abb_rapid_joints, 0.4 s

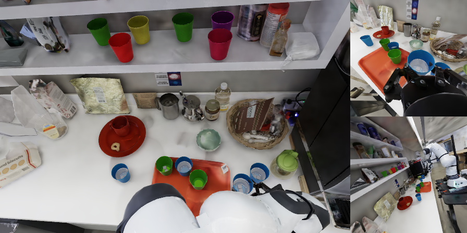R joints -33 28 -30 -127 82 104 28, 412 -345 153, 75 44 -49, 51 -86 1, 68. Camera 138 -199 1029, 56 12 -82, 7 -99 -11
MoveAbsJ [-32.8,28.3,-30.4,-126.5,82.3,103.5,28.5], vmax, fine, tool0;
g_MoveTo 67.8;

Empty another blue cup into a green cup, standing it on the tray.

MoveAbsJ [-25.7,22.1,-27.4,-132.0,81.2,109.5,30.6], vmax, fine, tool0;
g_MoveTo 27.9;
